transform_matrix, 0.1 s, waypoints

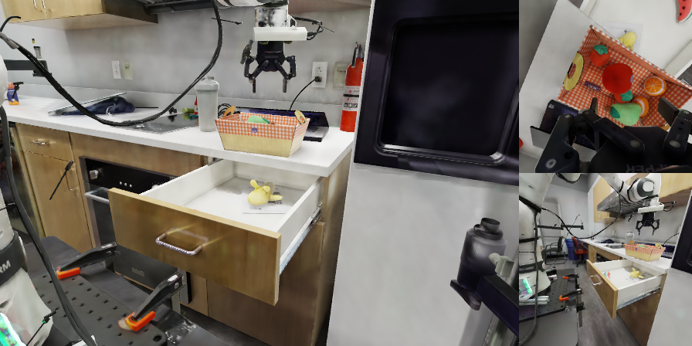R 720 13 183, 10 6 -99, -65 76 -2, 88. Camera -51 -435 244, 80 50 -34, 53 -85 2
matrix: -0.754 -0.649 0.104 0.720 -0.647 0.761 0.058 0.013 -0.117 -0.023 -0.993 0.183; gripper: 0.088

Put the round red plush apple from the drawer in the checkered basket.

done
